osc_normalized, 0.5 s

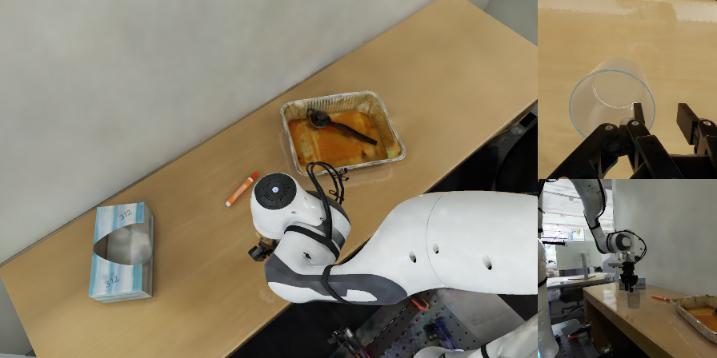R 473 120 91, 0 -4 -100, -2 100 -4, 40. Camera 280 311 974, 35 -30 -89, -64 -77 1

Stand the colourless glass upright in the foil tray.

[-0.001, -0.001, -0.055, 0.000, 0.000, 0.000, 0.09]
